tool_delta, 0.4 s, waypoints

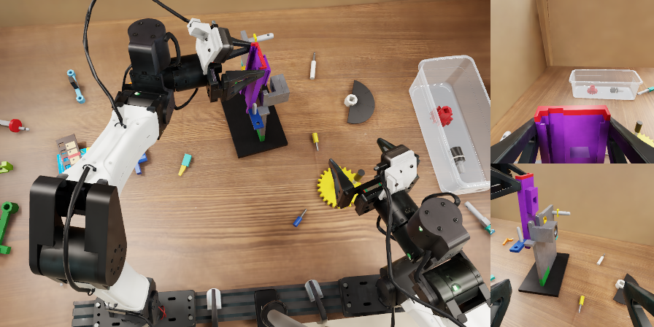R 193 651 275, -41 14 90, 91 0 42, 95. L 10 596 433, 96 9 27, 27 6 -96, 53. Camera 891, -1 93 37, 100 1 0

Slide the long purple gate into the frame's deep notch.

R500500500500500500500 L480501500499498494497
